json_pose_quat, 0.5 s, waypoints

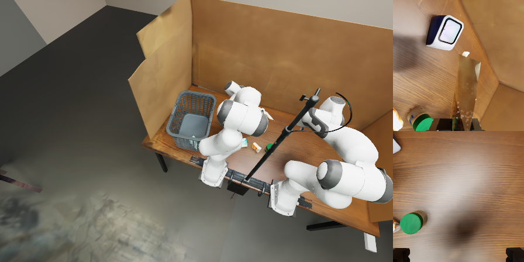R 331 -249 343, 0 -3 -100, 2 -100 3, 78. L 421 131 315, 23 -70 -68, 53 -49 69, 6. Camera -515 193 1300, 50 20 -84, 37 -93 0
{"right": {"position": [0.331, -0.249, 0.343], "rotation": [0.013, 1.000, 0.010, -0.001], "gripper": 0.078}, "left": {"position": [0.421, 0.131, 0.315], "rotation": [0.401, 0.864, 0.304, -0.010], "gripper": 0.006}}

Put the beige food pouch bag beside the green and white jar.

{"left": {"position": [0.417, 0.083, 0.249], "rotation": [0.440, 0.868, 0.230, 0.004], "gripper": 0.005}}
